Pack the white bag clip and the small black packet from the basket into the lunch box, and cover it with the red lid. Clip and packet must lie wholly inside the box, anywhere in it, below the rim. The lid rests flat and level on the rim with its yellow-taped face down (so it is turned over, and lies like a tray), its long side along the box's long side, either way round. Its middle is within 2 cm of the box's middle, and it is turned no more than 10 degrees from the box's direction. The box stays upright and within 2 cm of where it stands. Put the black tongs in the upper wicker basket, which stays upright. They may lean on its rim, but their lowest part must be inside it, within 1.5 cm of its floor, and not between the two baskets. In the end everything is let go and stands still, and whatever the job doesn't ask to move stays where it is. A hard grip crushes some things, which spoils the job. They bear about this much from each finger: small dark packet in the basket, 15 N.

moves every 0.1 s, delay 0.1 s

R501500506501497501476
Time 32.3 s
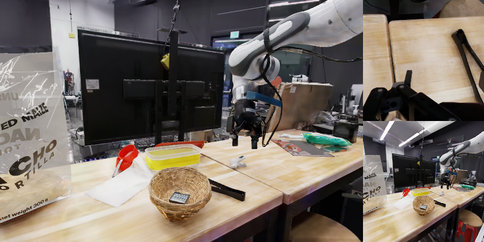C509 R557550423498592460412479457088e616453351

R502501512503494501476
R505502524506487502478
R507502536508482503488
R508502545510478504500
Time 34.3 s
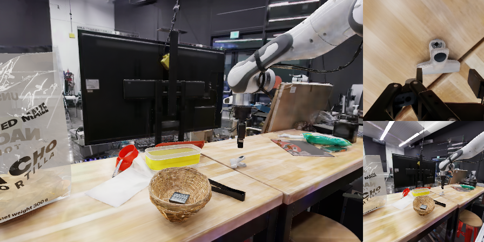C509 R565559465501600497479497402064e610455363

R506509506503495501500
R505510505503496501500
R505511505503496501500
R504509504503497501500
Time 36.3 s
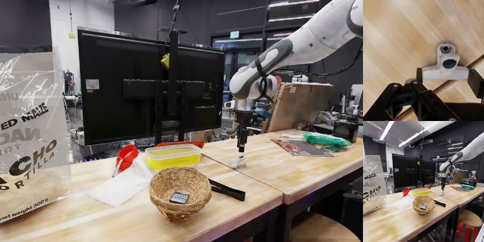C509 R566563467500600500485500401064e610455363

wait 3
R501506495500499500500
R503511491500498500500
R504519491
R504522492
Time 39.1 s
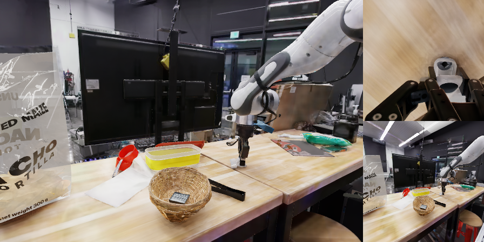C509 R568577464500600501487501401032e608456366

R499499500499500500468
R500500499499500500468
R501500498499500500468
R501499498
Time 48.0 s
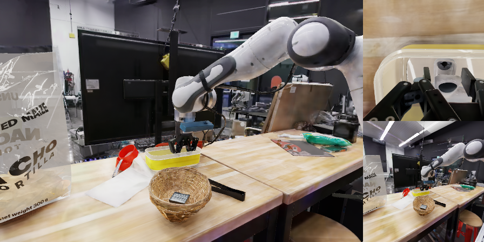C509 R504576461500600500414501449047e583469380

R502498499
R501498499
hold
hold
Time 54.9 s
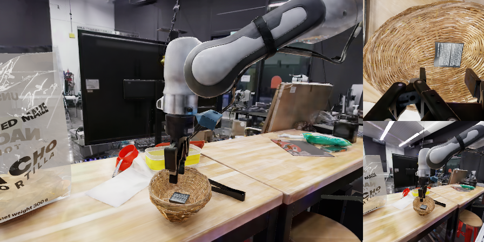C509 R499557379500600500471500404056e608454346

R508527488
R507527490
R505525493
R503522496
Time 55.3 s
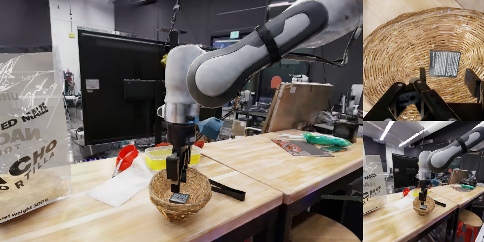C509 R501563377500600500471500404056e608454345

R501520497
R500517498
R499517498
R499517498
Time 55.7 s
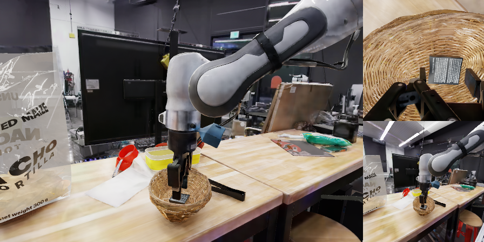C509 R501567376500600500471500404056e607454346

R499517498
R500515498
R500512498
R500510499
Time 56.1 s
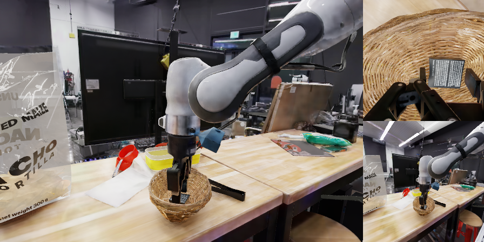C509 R501569376500600500471500404056e606454346

R500508499
R500507499
R500506499
R500505499
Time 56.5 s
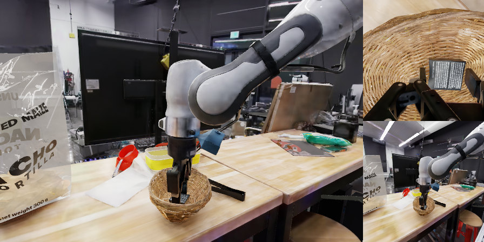C509 R501571376500600500470500405056e605454347

R500503499501500500488
R500501500501500500488
R500499501501500500490
hold
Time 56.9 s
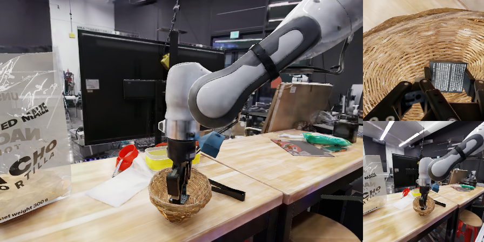C509 R501571376500600500469500405044e605454347

hold
hold
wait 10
R500489499
R500479499500502500500
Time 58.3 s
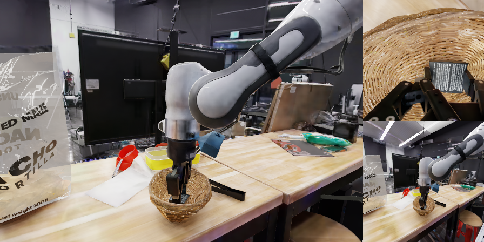C509 R501571376500600500469500405044e606454346

R501458500500504500500
R502442501499506499500
R499438516499510499500
R496441531498514499500
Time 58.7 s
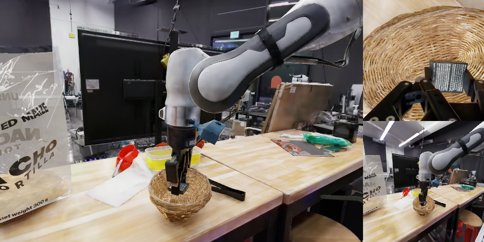C509 R500558378499600502465501406044e609453345

R493462542498515498500
R491483548497515498500
R489498549497514497500
R490507536497509496500
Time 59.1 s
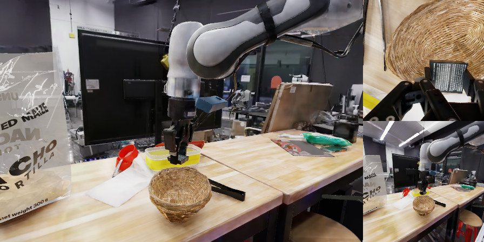C509 R498547391497600502451500413044e610453346

R488509535497509496500
R487508537497510496500
R486506543498511497500
R488505535498509497500
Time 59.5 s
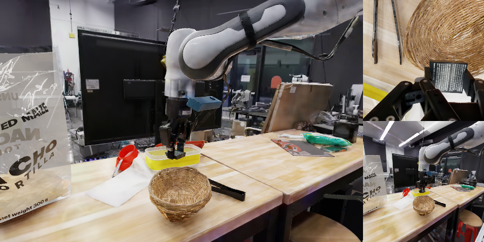C509 R496548402497600502443500418044e604454351

R488505537498509497500
R487505538497510497500
R486505544497511497500
R489506536497509497500
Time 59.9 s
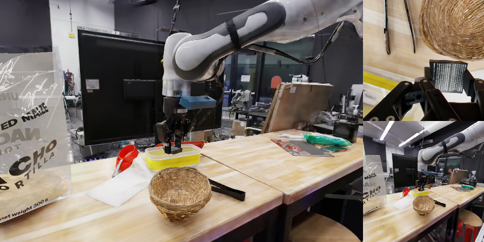C509 R493548413497600502435500424044e599456356

R488507538497509497500
R487507539497510497500
R486507544498511497500
R488507535498508497500
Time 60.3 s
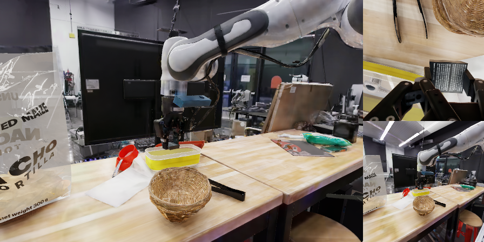C509 R491548425498600502427500431044e593458361

R488508537497509497500
R487508539497510497500
R487507542497510498500
R488507535497508498500
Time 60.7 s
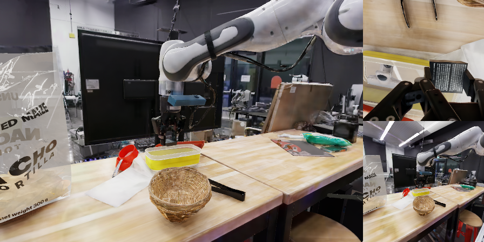C509 R489549436498600503421500438044e588461367

R489508531497507498500
R490507526497507498500
R491507523497506498500
R492507520497505498500
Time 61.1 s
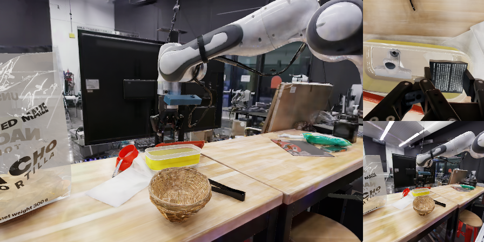C509 R486549444498600503417500444044e584465372

R493507517497504498500
R495507513497503498500
R496507511497503498500
R496507510497503498500
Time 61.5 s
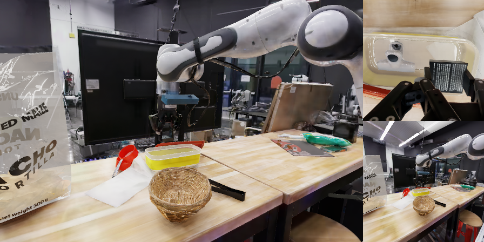C509 R485549448498600503415500447044e582467374

R497507510497503498500
R497507511497503498500
R497508509497502498500
R498508507497501498500
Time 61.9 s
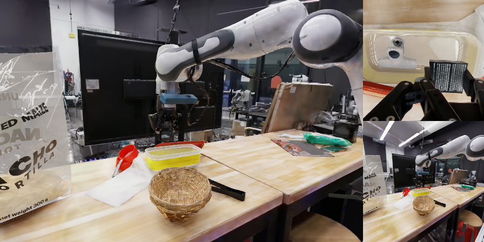C509 R484549451498600503414500449044e580468376

R498508504497501498500
R499508502497500498500
R500507501497500498500
R500507501497500498500
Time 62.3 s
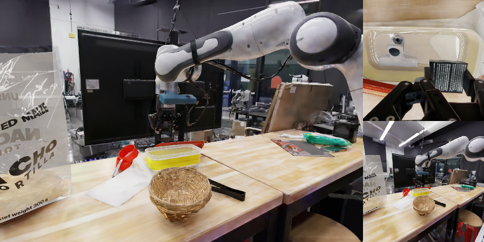C509 R484549452499600502414500450044e579469377

R499506501497500498500
R499505501
R498503500
R498500499
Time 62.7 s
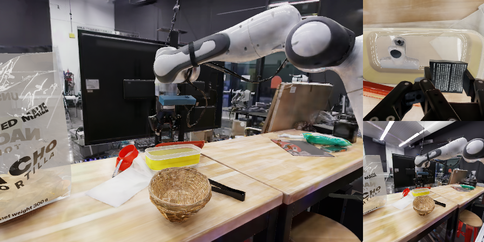C509 R484551452501600500413501450044e578470378

R499499498
R499498497
R500498498
R501499498
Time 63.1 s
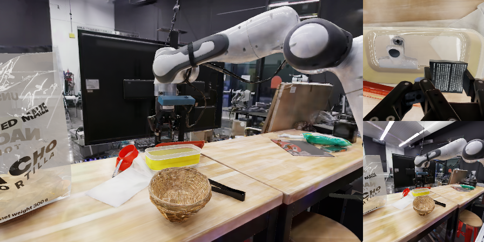C509 R484551452501600500414501450044e578471379

R501500499
R502500499
R501500499
R501500498
R501500498
R501508498
R501516498
R501530498
R500542500
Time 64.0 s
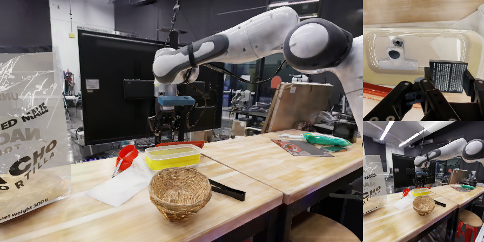C509 R485553451502600499414501450044e577471379

R498548501
R498547502
R498540502
R498532503
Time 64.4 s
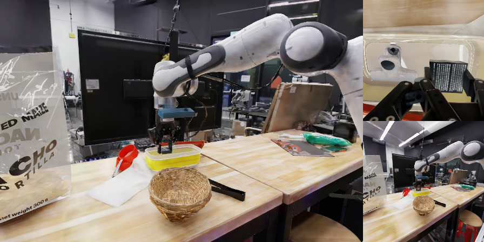C509 R485566451502600498414501450044e576473380

R498525503502500503500
R498520503502500503500
R498517503
R499515502
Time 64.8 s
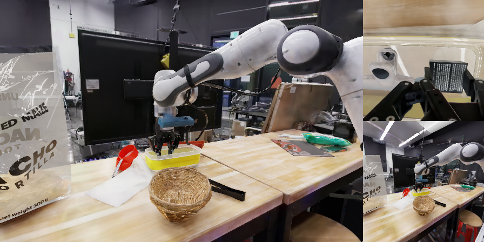C509 R485572451502600499414501450044e575474381

R498512502
R498512502
R498513503
R498514503
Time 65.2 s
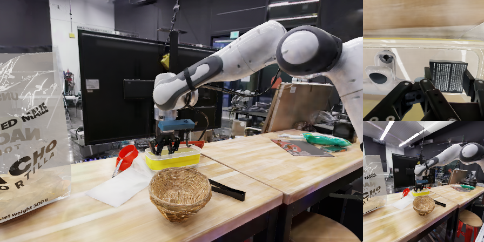C509 R485574451502600499414501450044e575474381

R498513503
R498510503
R497507503
R497505503
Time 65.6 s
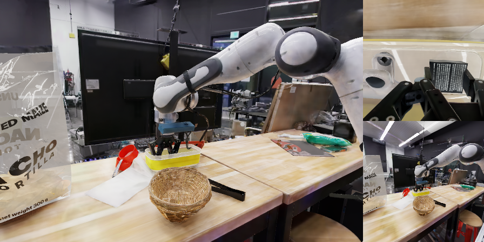C509 R485576451502600499414501450044e575474381

R497504503
R498504502501500501509
R500503501501500500509
R500502501500500500507
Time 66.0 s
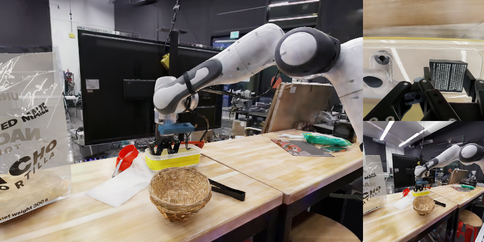C509 R484577452500600500414500450053e575475382

hold
hold
hold
hold
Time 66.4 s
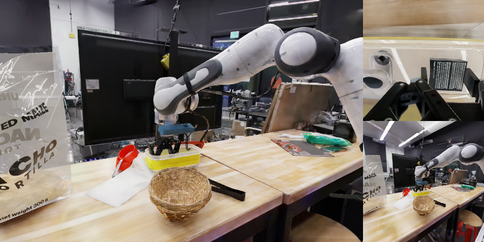C509 R484578452500600500413500450053e575475382

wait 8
R500489500
R500479500
R500459500
R502440499
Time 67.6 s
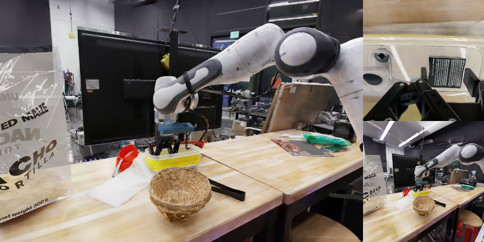C509 R483575453499600500414500450053e575474381

R508426493500499499500
R513419489500498499500
R524436479499496499500
R533456471499494499500
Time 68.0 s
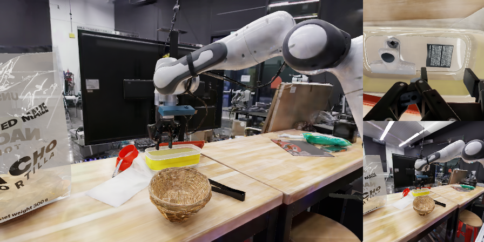C509 R484554452499600501414499448053e579470377

R540474466499493498500
R547490461499492498500
R551497458499492498500
R552500456499492499500
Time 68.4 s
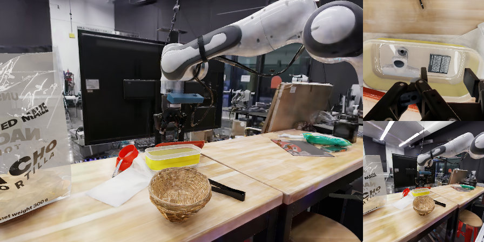C509 R493548444500600500419500442053e587463371

R540500466500494500500
R540500467501494500500
R540501466502493501500
R543502463502492501500
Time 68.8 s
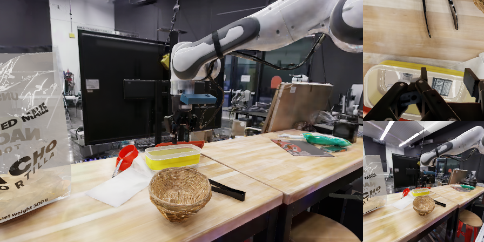C509 R503549435501600498423500436053e595458363

R536501469502494501500
R537500467502494501500
R538500466502493501500
R541501463502492501500
